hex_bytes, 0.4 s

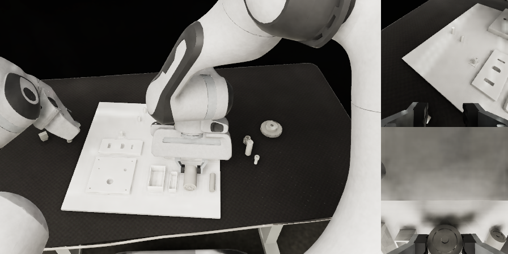R 4 697 514, -3 88 -47, 100 1 -5, 32. L -319 643 638, 41 86 31, 59 0 -81, 35. Camera 726, 0 73 69, 100 0 0

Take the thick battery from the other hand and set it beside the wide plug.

7B07DC7068287FF827FFF9DC97685280376F7F1731
